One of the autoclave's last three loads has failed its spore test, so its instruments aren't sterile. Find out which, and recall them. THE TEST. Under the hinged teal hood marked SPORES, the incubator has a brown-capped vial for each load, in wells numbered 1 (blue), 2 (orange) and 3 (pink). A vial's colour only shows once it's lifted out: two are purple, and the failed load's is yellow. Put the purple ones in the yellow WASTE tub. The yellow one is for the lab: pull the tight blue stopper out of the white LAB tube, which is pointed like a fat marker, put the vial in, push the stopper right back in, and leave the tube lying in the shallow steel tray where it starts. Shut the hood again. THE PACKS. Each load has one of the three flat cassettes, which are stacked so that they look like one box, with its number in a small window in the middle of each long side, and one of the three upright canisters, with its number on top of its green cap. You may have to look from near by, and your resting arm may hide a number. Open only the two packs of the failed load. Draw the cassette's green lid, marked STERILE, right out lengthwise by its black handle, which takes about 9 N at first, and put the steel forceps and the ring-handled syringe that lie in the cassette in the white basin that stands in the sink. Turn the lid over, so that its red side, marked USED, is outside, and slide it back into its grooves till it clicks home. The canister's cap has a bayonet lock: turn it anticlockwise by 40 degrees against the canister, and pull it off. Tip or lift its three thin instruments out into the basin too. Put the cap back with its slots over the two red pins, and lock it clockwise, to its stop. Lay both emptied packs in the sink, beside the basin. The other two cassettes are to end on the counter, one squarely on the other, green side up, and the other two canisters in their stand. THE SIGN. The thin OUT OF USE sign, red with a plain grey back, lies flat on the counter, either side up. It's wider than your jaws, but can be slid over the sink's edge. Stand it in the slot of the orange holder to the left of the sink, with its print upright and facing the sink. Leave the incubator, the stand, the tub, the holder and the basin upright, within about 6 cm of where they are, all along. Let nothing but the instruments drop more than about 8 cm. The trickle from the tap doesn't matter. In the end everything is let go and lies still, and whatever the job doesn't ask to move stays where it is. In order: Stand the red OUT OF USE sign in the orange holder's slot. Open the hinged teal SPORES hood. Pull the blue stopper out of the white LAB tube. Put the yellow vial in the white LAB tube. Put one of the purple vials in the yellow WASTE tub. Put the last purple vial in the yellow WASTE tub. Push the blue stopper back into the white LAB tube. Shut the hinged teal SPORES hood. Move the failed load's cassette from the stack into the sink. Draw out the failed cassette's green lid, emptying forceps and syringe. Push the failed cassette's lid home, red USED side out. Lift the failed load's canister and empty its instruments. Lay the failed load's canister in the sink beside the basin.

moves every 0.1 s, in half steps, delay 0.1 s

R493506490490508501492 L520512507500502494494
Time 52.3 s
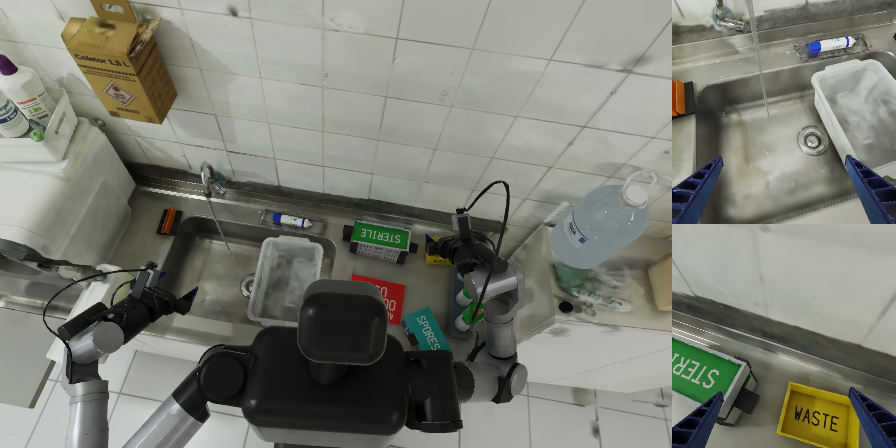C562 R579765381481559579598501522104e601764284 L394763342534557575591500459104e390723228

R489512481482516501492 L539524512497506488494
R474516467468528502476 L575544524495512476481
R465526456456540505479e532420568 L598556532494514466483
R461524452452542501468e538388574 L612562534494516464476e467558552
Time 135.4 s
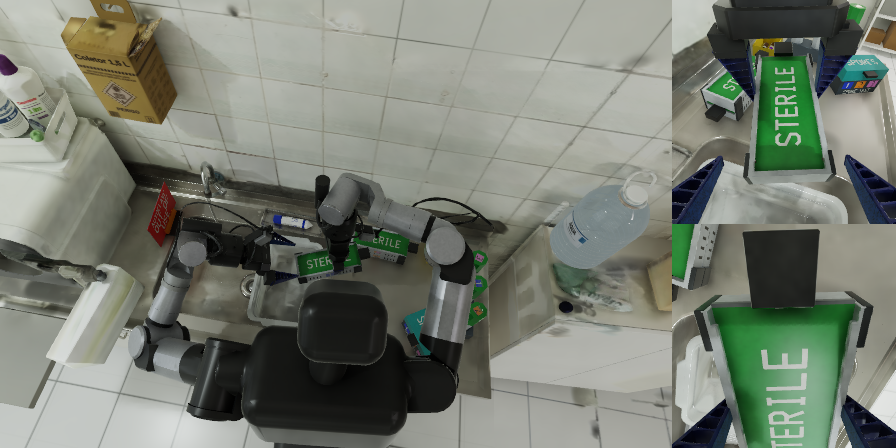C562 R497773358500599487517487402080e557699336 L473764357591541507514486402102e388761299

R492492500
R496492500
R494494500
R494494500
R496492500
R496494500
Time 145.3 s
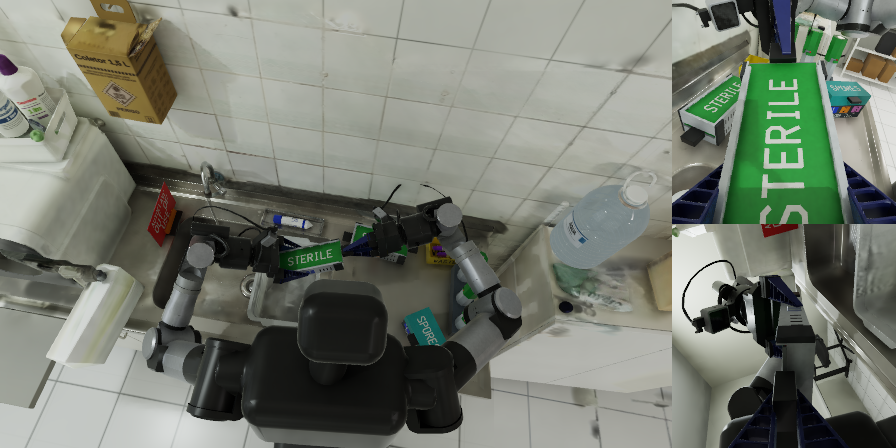C562 R504753358403517483520596481016e597745315 L481763355596528502509478403080e394768299

R498500502 L490506507
R498498502 L492504506
L492504506
L494504506
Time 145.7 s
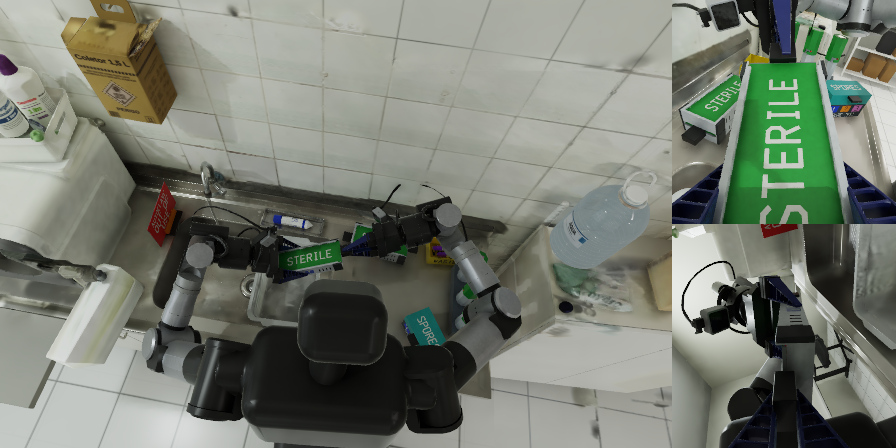C562 R504754358403517483520596481016e597745315 L481763355596528503509478403080e394768298

L494504506
L494504506
L494504506
L494504506
L494504506
L494504506
L494504506
R502498500 L494504506
R510496501 L494504506
R516494503 L494504506
R522494503 L494504506
R524494505 L492504506
R524494507 L490506509
R523496509 L488508509
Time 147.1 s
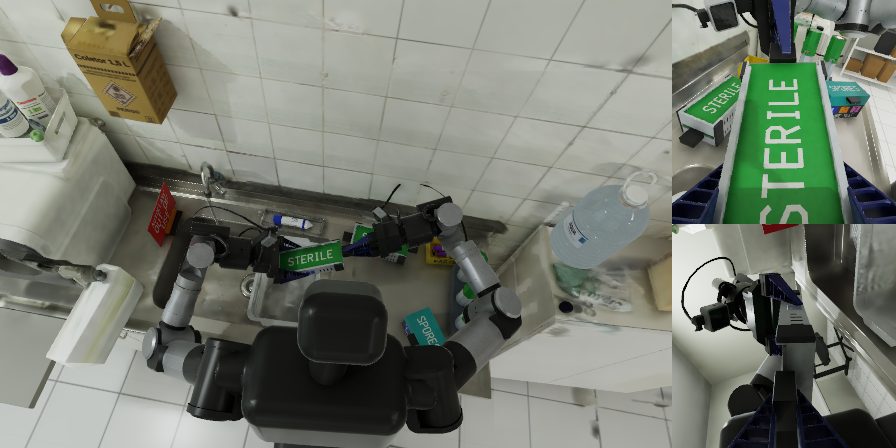C562 R505753357403517482520596482016e597744315 L481763354596528502508478403080e394768299

R521496511 L487508511
R521498511 L487508511498496504490
R521498511 L487508511498496504490
R519498511 L487508511498496504490
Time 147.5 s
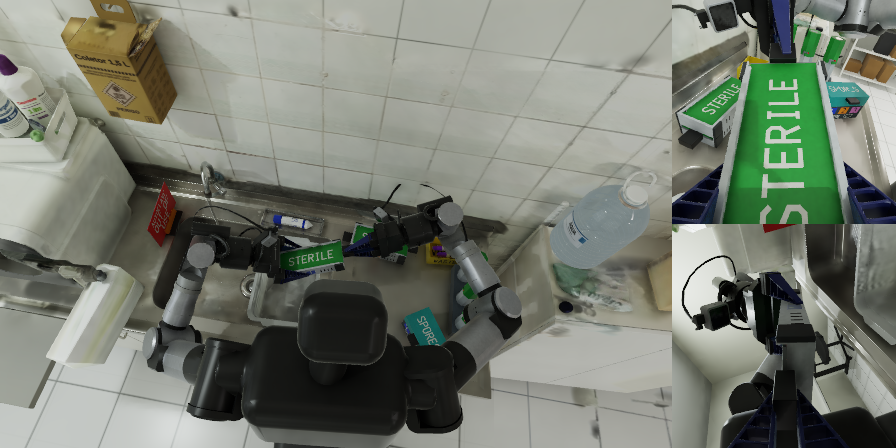C562 R505753357403517481520596482016e597744315 L482762354596527502508478403080e394768299

R521498511 L487510511498496504490
R521498511 L485510511498496504490
R521498511 L485510511498496504490
R521498511 L485510511498496504490
R519498511 L485510511498496504490
R517500511 L484510509498496504490
R515500509 L484510509498496504490
R500500500500500500490 L484510509498496504490
L484510509500496504490
R500500500 L486510509500496504490
R502498500 L489508511
R500498502 L491508511
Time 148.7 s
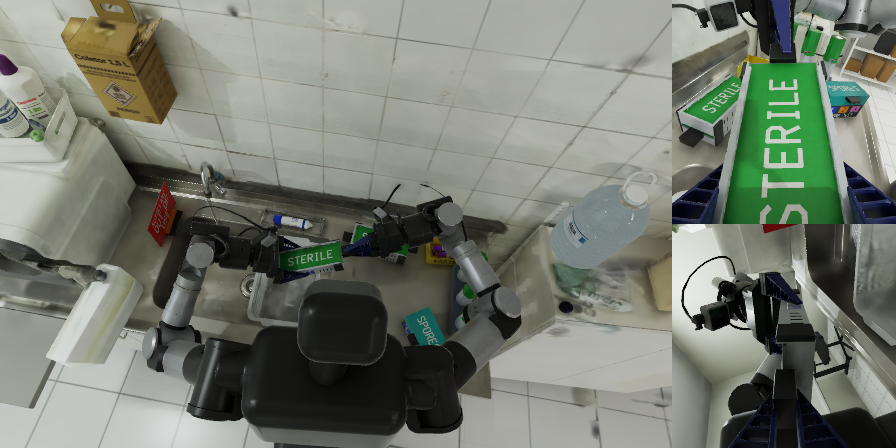C562 R505753357403517482520596482016e596745315 L481763354596528502508478403080e394768299

R498498502 L491508511
R498496502 L490506509
L492506508
L492506506
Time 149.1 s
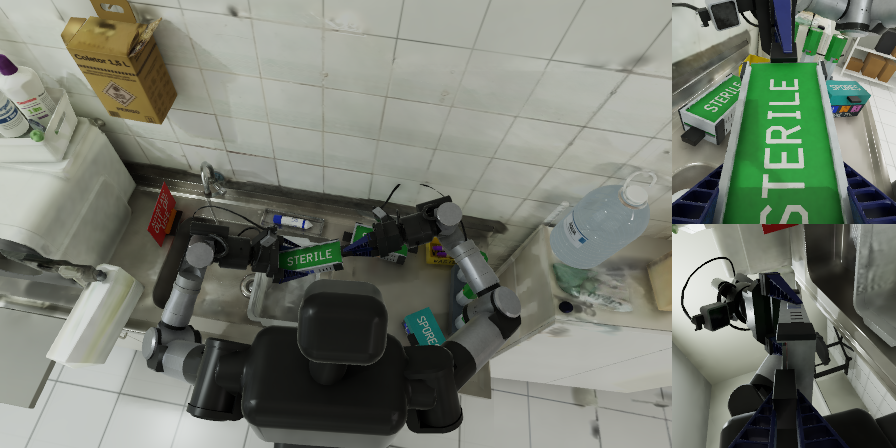C562 R504753358403517482520596482016e596744316 L481763355596528502509478403080e394768299

L492506506
L494506506
L494506506
L494506506
L494506506
L494506506
L494506506
Re510472503 L494506506
Re518444507 L494506506
L494506506
L494506506
L494506506
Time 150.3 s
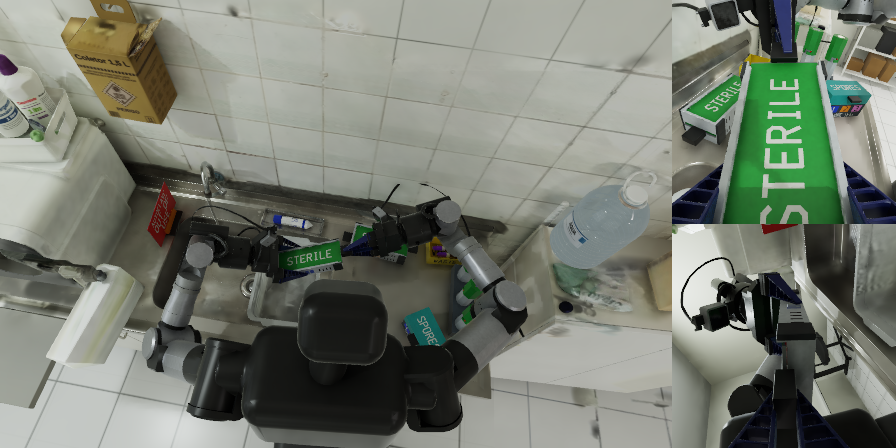C562 R504753358403517482521596482016e598738316 L481763355596528502509478403080e394768299

L494506506
L494506506
L494506506
L494506506
L494506506
R512494503500502500490 L494506506
R522492507502506498490 L494506506
R531490510502506496490 L494506506
R535490516502508496490 L490508507
R531492516502508498490 L488510507
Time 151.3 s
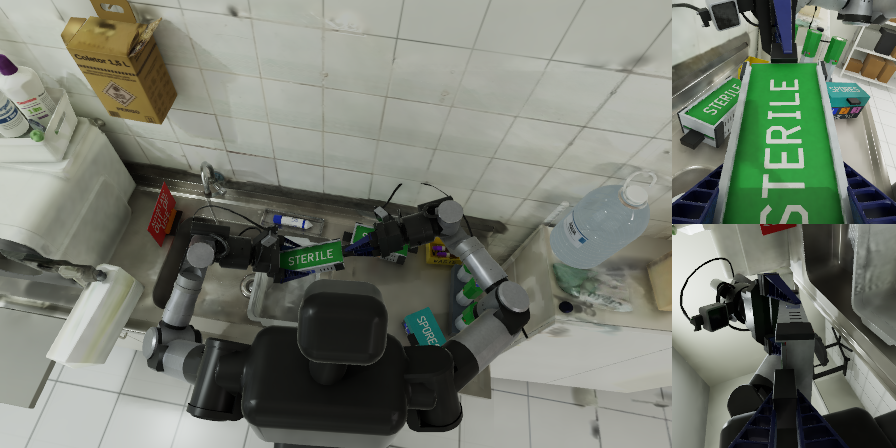C562 R505753358403519482522596482016e599737316 L482762355596528502508479403080e394768299

R500500500500500500490 L486510507
R500500500500500500490 L486510507
L490508507
R504496500 L496504504
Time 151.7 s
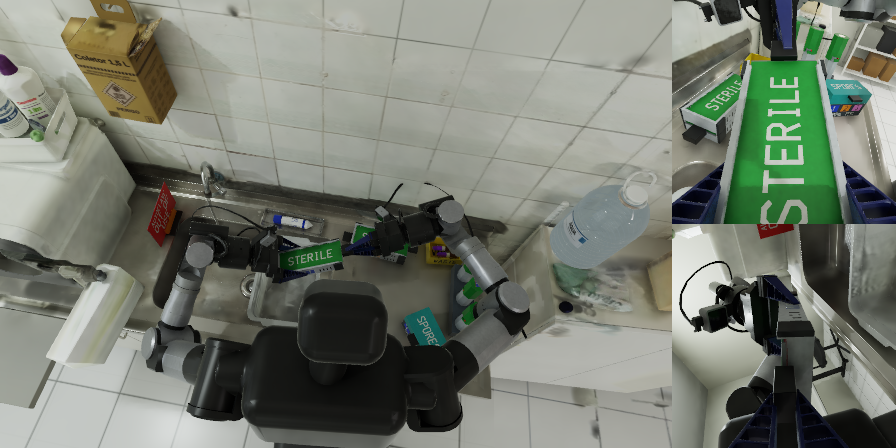C562 R506753358403520483523596482016e599737316 L480763355596529503509478403080e393768299

R502496500 L496504504
R500496500 L496504504
R500496500 L496504504
R505498512500502500490 L496504504
R511502523502506498490 L496504504
R517500521 L496504504
R519500515 L496506500
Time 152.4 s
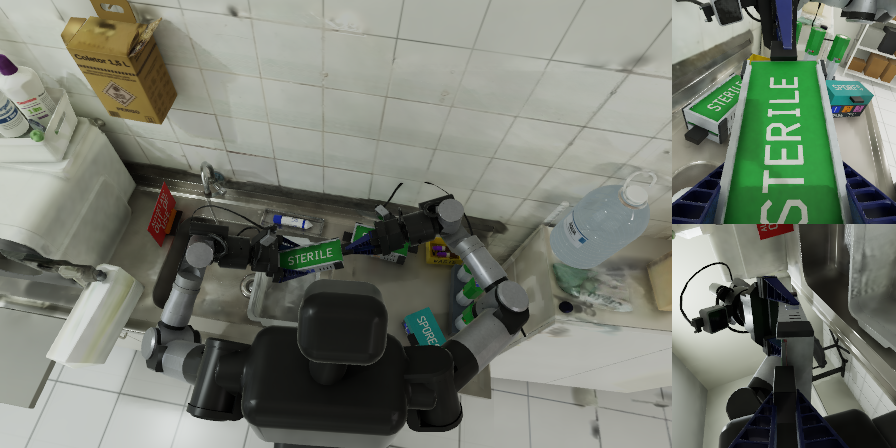C562 R506753359403520483523596482016e599737316 L480763355596528503510478403080e393768299

R520496499 L496506500
R521492485 L494506500
R517494489 L492506502
R512498497 L490508507
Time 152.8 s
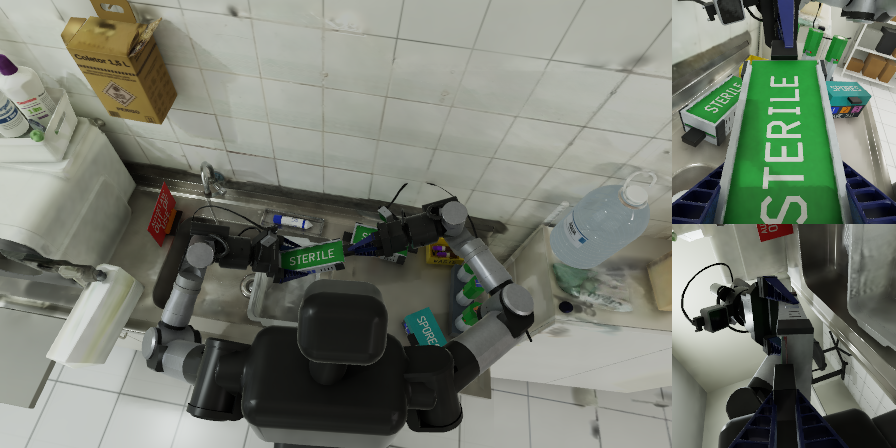C562 R508752358403521485523596482016e601736314 L481763355596528502509478403080e394768299

R509500514 L494506506
R512502529 L494504506
R511500523 L496502502
R513498513
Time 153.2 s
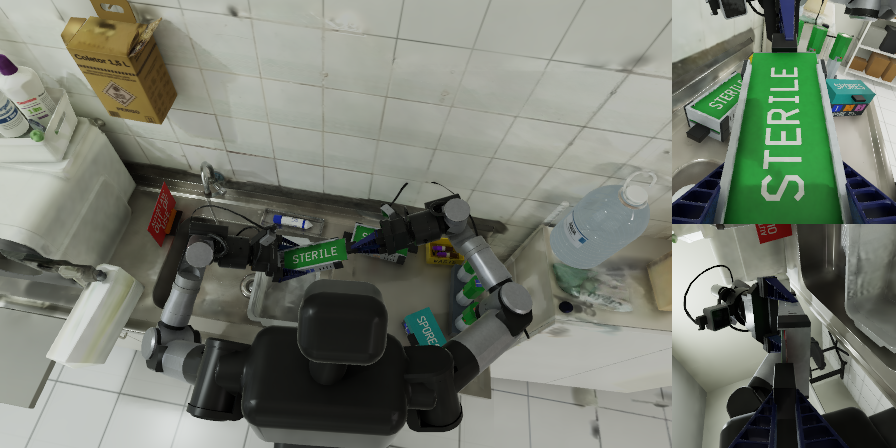C562 R510753360403521485523595482016e600736315 L480763356596529504511478403080e393768299

R518494495 L502500496
R521490481
R517490485
R514492493
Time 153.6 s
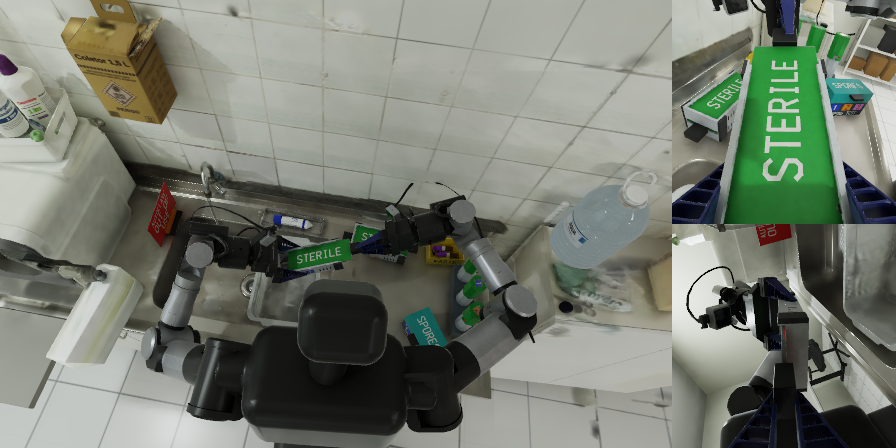C562 R513752359403521486524595482016e602735313 L480763355596529503510478403080e393768299

R513498513 L496502506
R513500525 L496502506
R509500526 L498502504
R513498517
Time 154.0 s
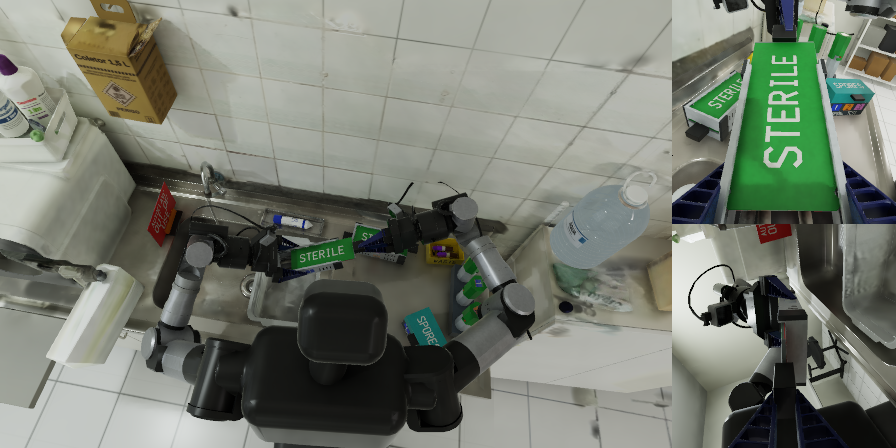C562 R515752360403521484523595482016e601735314 L480764356596529504510478403080e393768299

R515498511
R516496501
R520492495
R518492491
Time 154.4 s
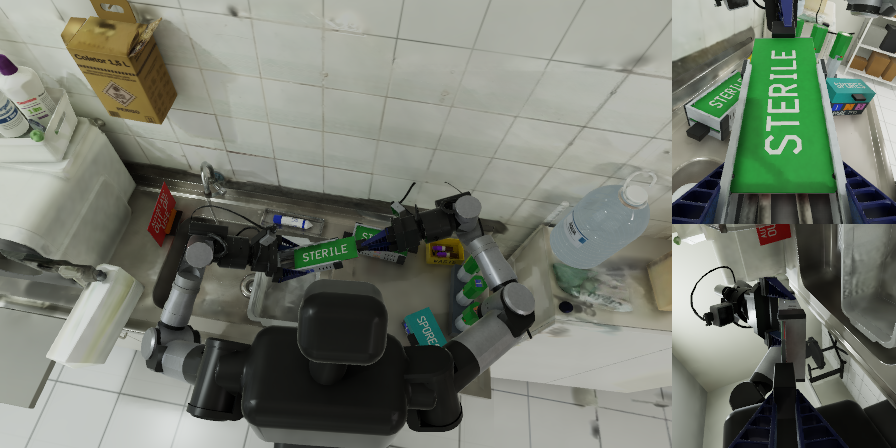C562 R517751361403521485524595482016e601735314 L480764356595529504510478403080e393768299

R515492489
R516492491
R516494495
R516494499 L496500506
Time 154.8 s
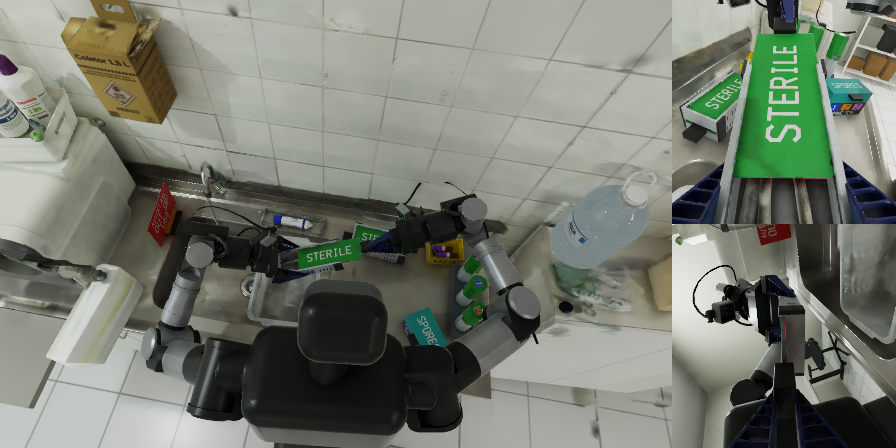C562 R520750359403521486523595482016e603734312 L480763355596529502509478403080e393768299

R516496505 L496500506
R517496511 L496502506
R513498515 L496502506
R511498513 L496502504
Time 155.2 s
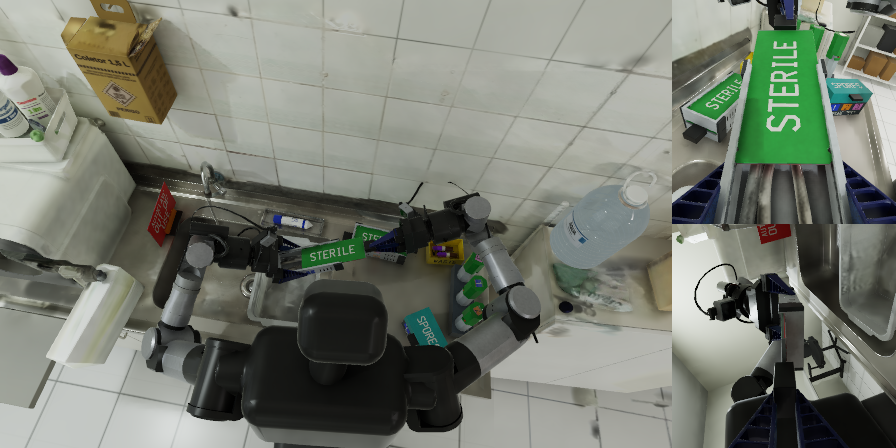C562 R522750360403521485523595482016e603733312 L480763355596529503509478403080e393768299

R507498510
R508498506
R512498505
R516496505
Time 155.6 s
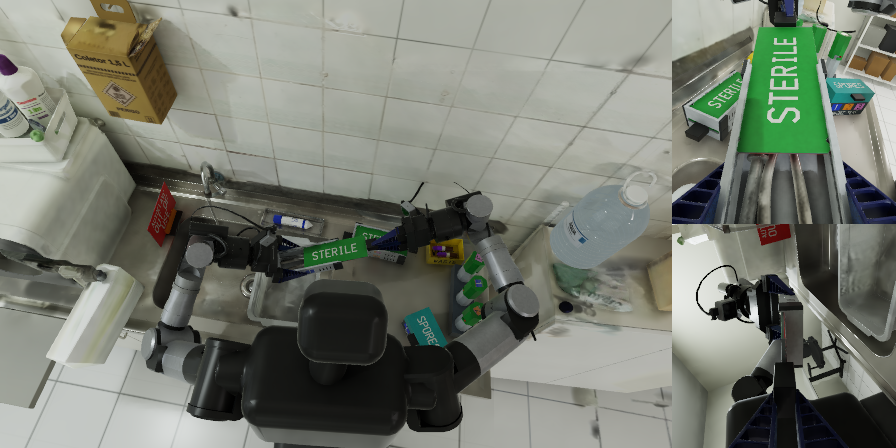C562 R524750361403521485523595482016e603733313 L480764355596529503510478403080e393768298

R500500500500500500490
R500500500
hold
hold
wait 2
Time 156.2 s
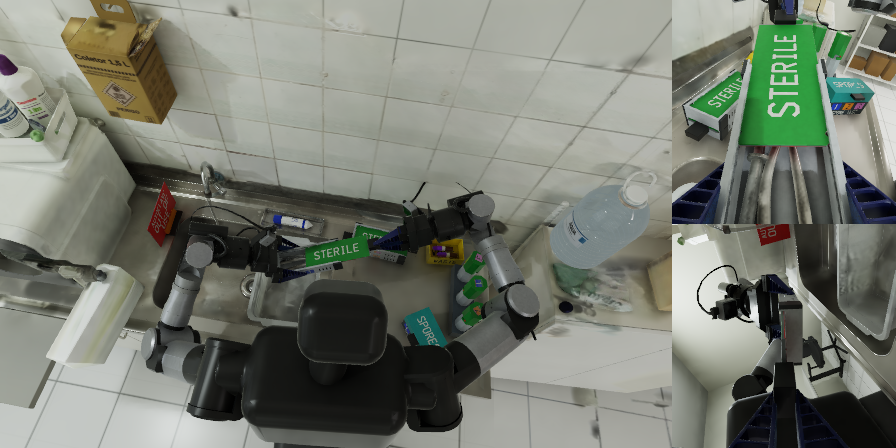C562 R525750361403521485524595481016e603733313 L480764355595530503510478403080e393768298

hold
hold
hold
hold
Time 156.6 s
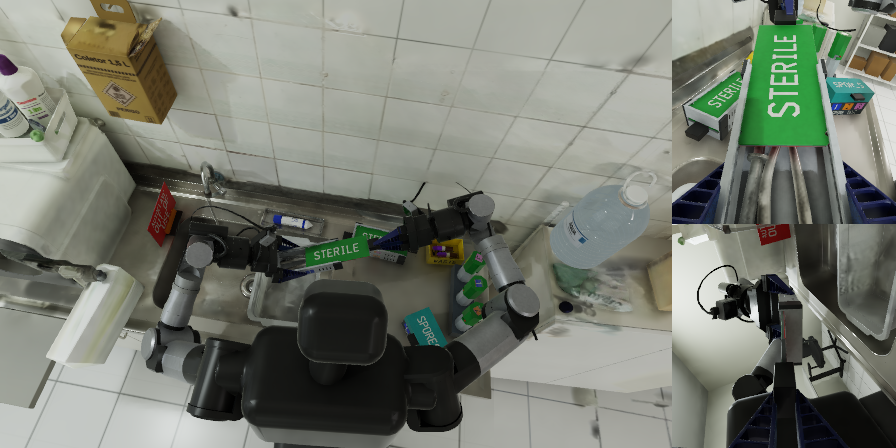C562 R525750361403521485523595481016e603733313 L480764355596529503510478403080e393768298

hold
R506498502 L492500500
R510498501 L482502499
R522498505 L468508496
R531496508 L458510494
R533496510 L454512495
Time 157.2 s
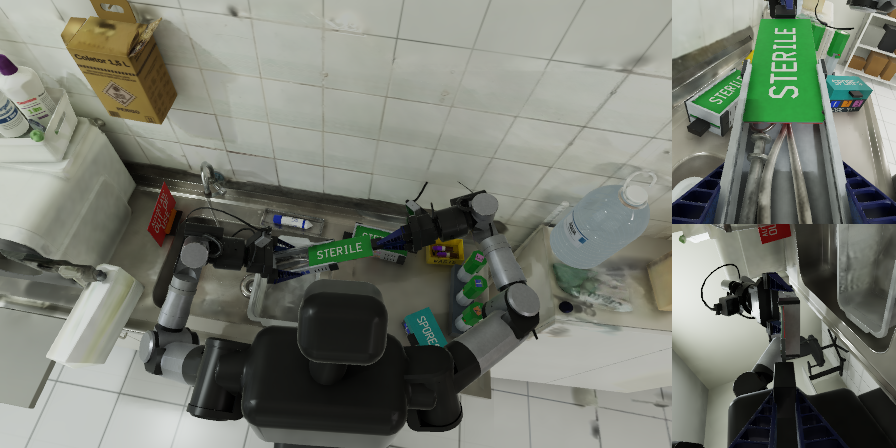C562 R528749361403521484523595482016e603732313 L476764355596529503510478403080e392767297

R533496510 L456510495
R527496509 L456510493
R520498507 L456510493
R514500505 L466510494
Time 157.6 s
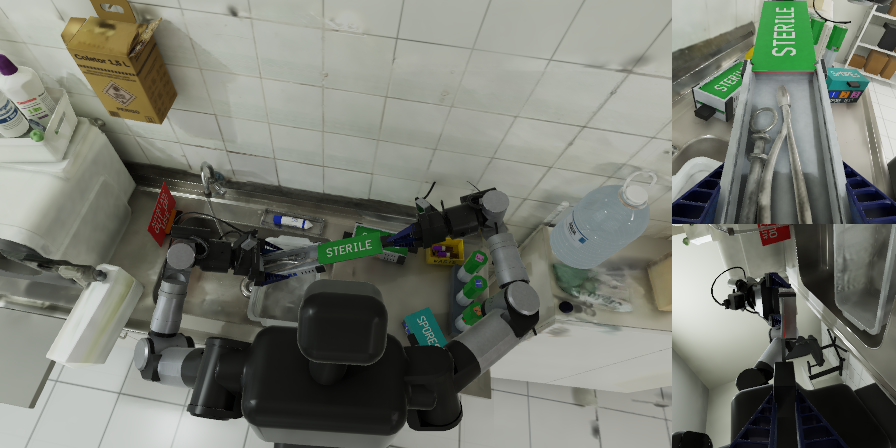C562 R534748363403521485523595482016e602731314 L467766354596529504510478403080e390767293

R510500505 L474506495
R504500504488504499490 L488510501498488496490
R500500502474506495490 L498514506498474492490
R500500502451510491490 L506524506497460488490
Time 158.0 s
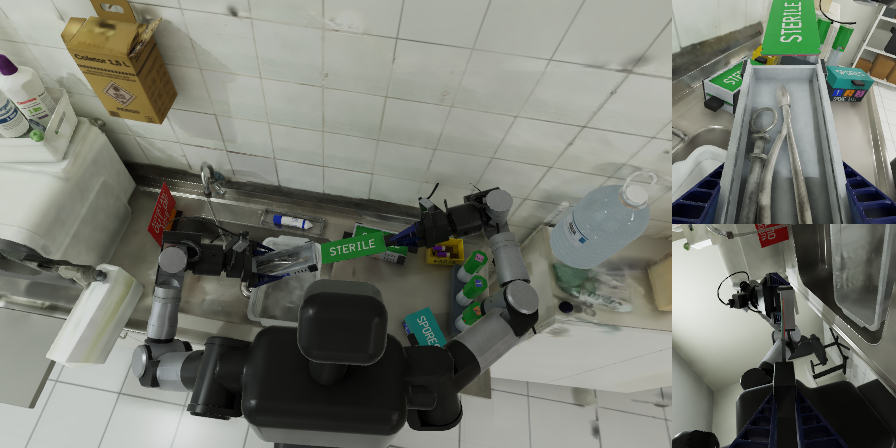C562 R536747363403521485524594475016e602731315 L462768354596527510517477404080e391768287

R502498502433516490490 L507528510497450484490
R502498502425518488490 L508528508487448479490
R500500500421516486490 L508526508480450473490
R500498500421516486490 L508522506472456466490
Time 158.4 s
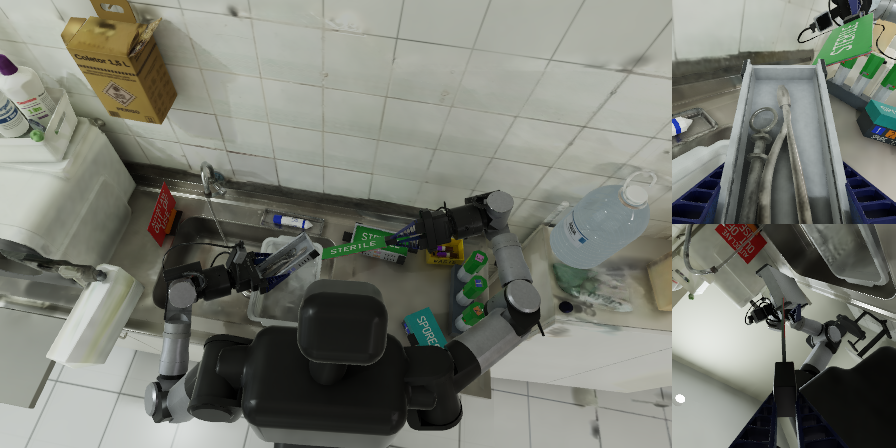C562 R536747363403521485525567430016e603729314 L463773358589517543546467418080e400777267

R500498502423518486490 L508520504462458458490
R500496502423518488490 L508518504455464454490
R500492500423518488490e513500483 L508516500453470453490
R502492500423518486490e515500481 L506508500443480445490
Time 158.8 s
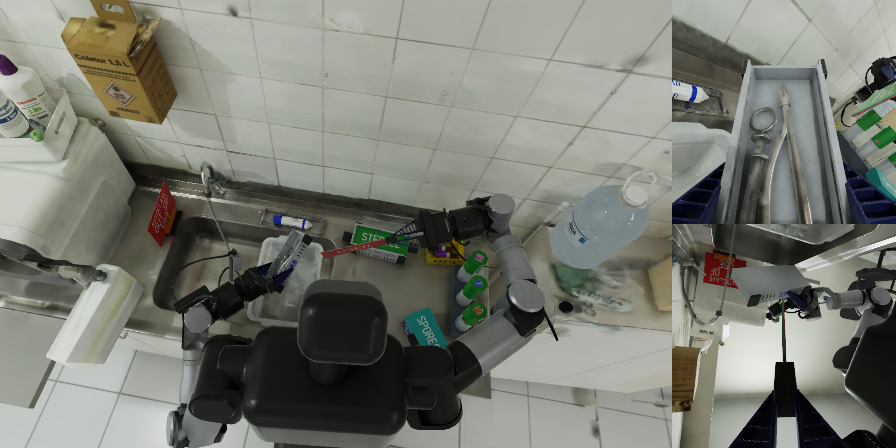C562 R536745364403521485518512402016e605726312 L464778360576507565551431449080e413780252

R502488500425518488490 L506500496432490438490e473482489
R502488500423520488490 L504500498430494436490e458480496
R502492498423518488490 L504506496428496436490
R502490498423518488490 L504504496428496434490
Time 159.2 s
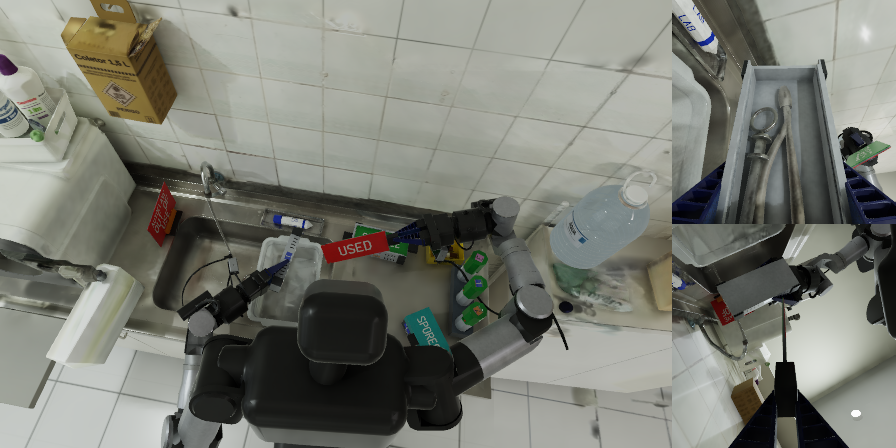C562 R537743364403522487502454411016e608724308 L465778360573507569512401497080e411778248

R502488500423520488490e511492483 L502502496428494434490
R502484500423520488490e511494481 L502504496428494434490
R502482500423520488490 L504502496430496434490
R502482502425520488490 L504504498432496438490
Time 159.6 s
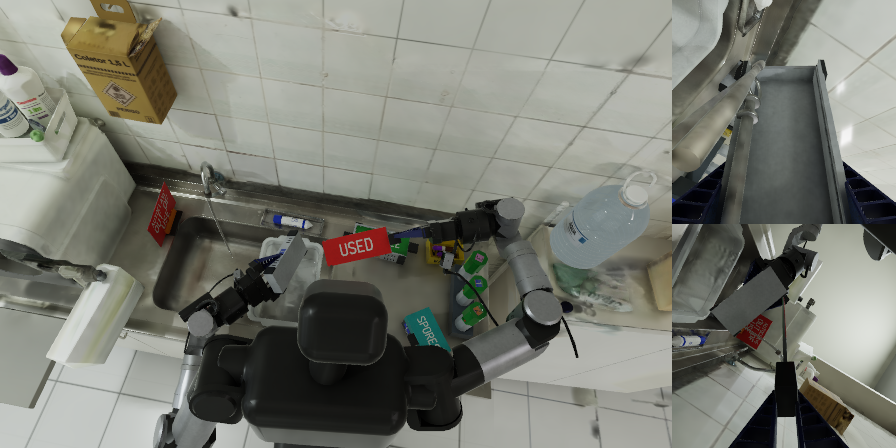C562 R538740364403523488485412454016e610721305 L465777360573506568462420547080e407776248

R502482502427518490490 L502506496435496442490
R502486500441516491490 L504506494449496455490
R502488500454512493490e504500494 L504506496462498466490
R500492500466508494490e502510498 L504502496473500476490e480486501
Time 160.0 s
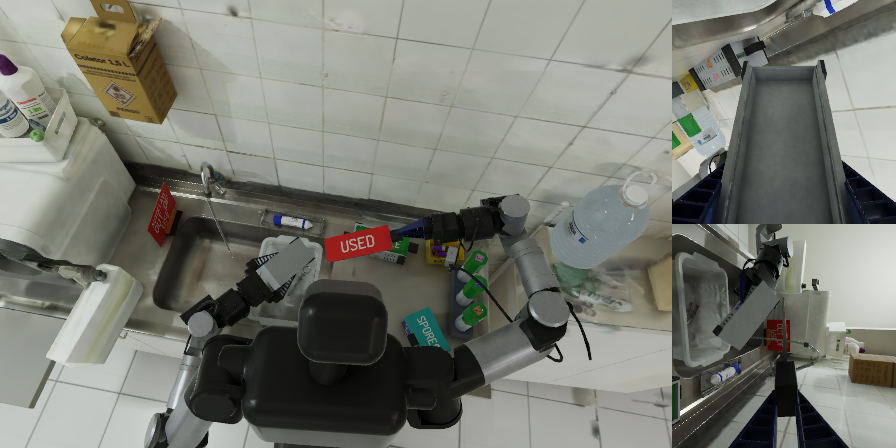C562 R539737364404524489476403504016e611716303 L464778360573507568437467570080e404773247

R500492500476506497490 L502502496479500483490e482488501
R500496502488504499490 L504504494490500493490
L506500496
L504502496
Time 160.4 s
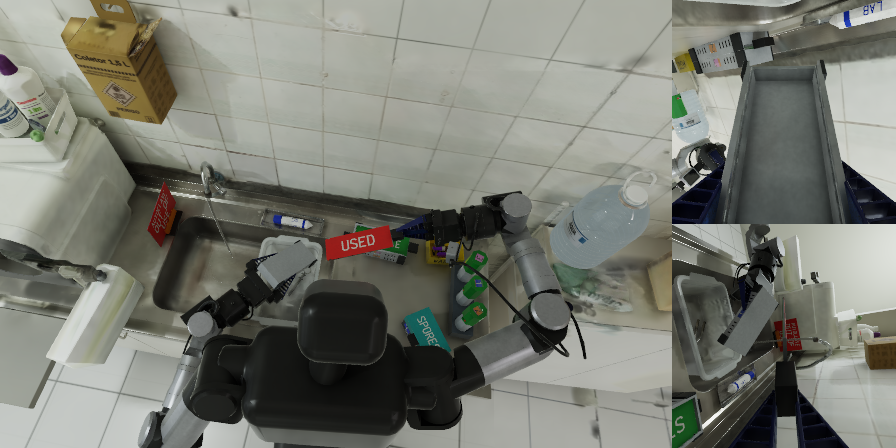C562 R539736364404524489474405519016e611716303 L464778360573507568433482573080e402771247

L504502496
L504500496
L504500496
L504500498
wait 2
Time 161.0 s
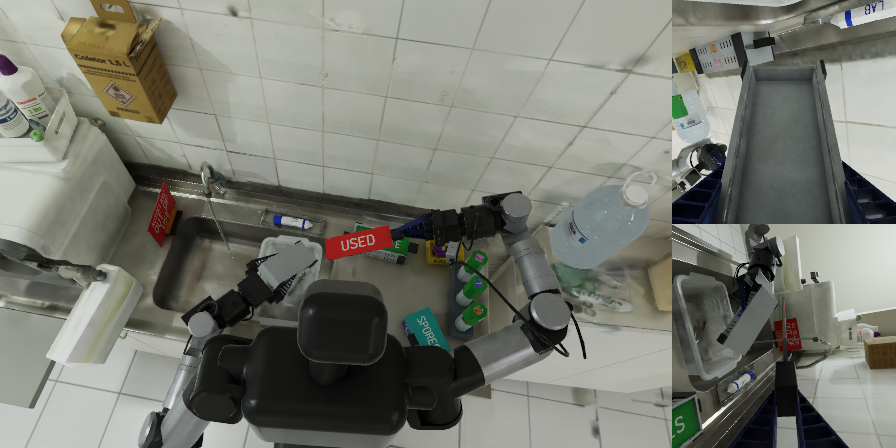C562 R539736364404524489474405519016e611716303 L465778360573507568434482573080e402771247

hold
L500500498508504508490
L500498498517506515490
L496496502536508532490
L496494500553512545490
Re502518498 L496492502561514553490
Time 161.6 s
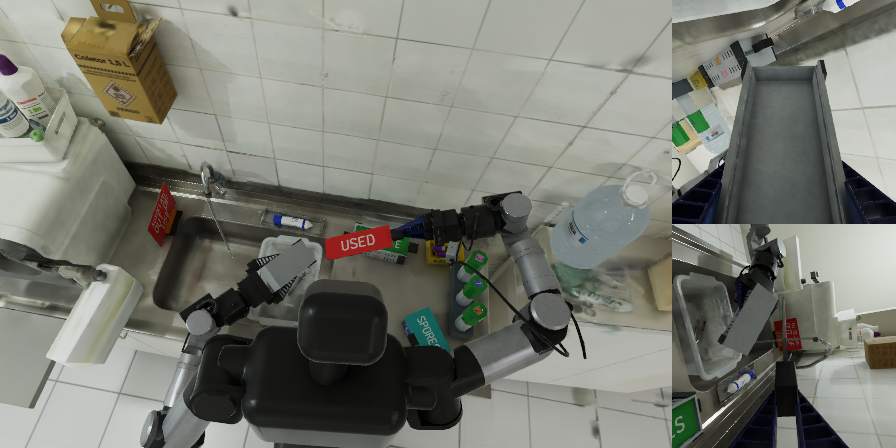C562 R539736364404524489474405519016e611717303 L465778359576507565444456570080e402773249

Re502522498 L496494502565516558490
L496490500569518556490
L496488498569520554490
L496486498569524552490
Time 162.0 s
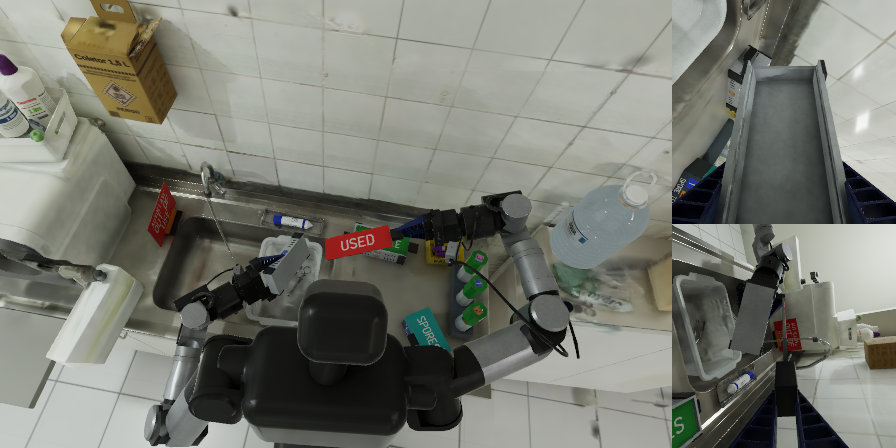C562 R538736364404524489474405519016e611719303 L465776358581510558481410540080e402775254

L496486498571528550490
L494484498573530548490
Re500520500 L494484496573530548490
Re500522500 L496480496573534542490
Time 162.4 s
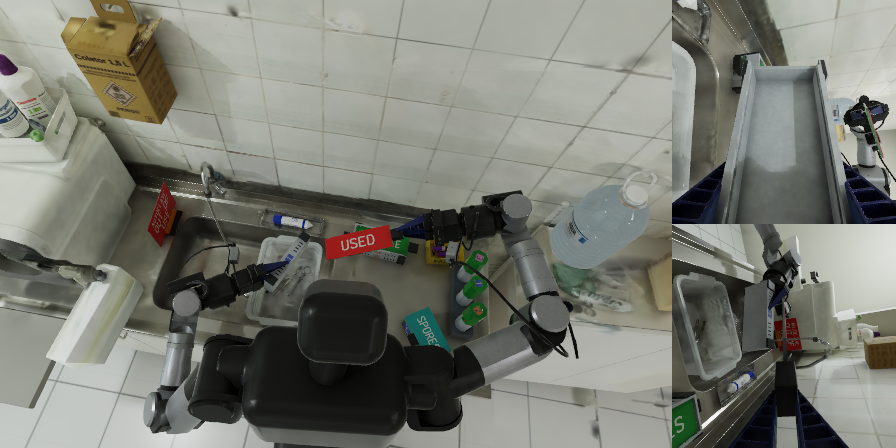C562 R539736364404525489474405519016e611719303 L465774356588513546522403487080e399776263

L496480496572538538490
L494478496574540534490
L496478494574542530490
R498504498 L496478496561538523490
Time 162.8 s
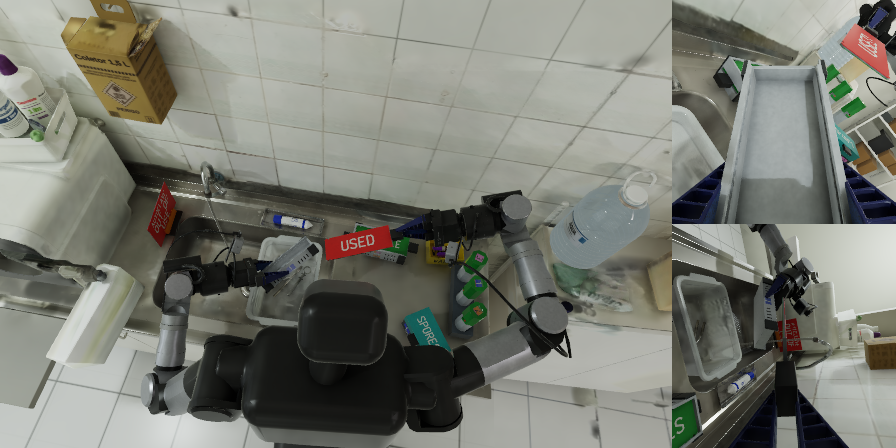C562 R538736364404524489474405519016e611721303 L465770354594519527533436431080e395774275

R492510496 L496480496553536519490
R486512497 L496480496543534514490
R486512497 L496480496533532508490
R488512497e500520498 L498486498520522505490
